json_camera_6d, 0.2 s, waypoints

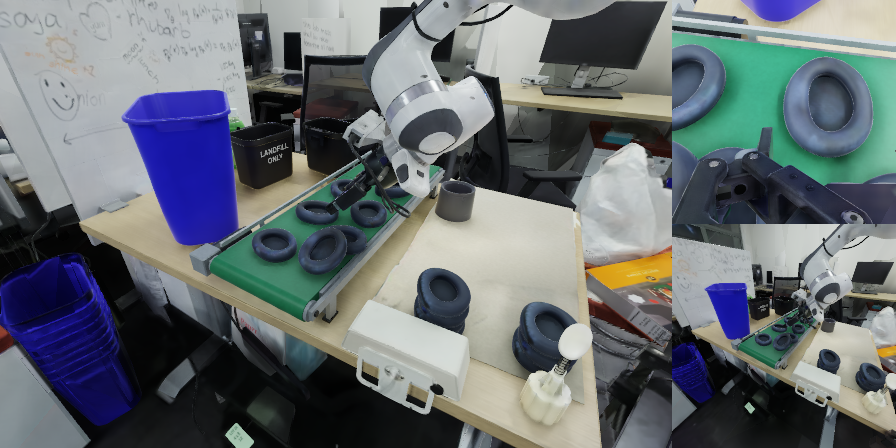R 1 -49 722, -68 44 59, 38 -48 79, 89. Camera 465, 0 -85 -53
{"arm": {"position": [0.001, -0.049, 0.722], "rotation": [-0.627, -0.763, -0.156, 0.383, -0.476, 0.791], "gripper": 0.089}}

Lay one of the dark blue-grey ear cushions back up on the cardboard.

{"arm": {"position": [-0.001, -0.047, 0.723], "rotation": [-0.629, -0.762, -0.154, 0.385, -0.478, 0.790], "gripper": 0.089}}
